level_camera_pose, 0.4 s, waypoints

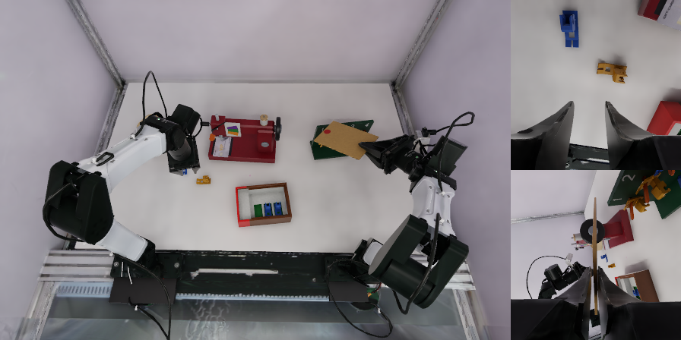R 301 664 436, -50 31 81, 23 95 -22, 3. L -222 771 427, -8 95 29, 98 3 19, 33. Camera 874, -1 88 48, 100 1 0
R575666359450531581523595478003 L444693357492595529598503519033

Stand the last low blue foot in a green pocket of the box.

R575666359450531581523595478000 L436698368494595530598501517033
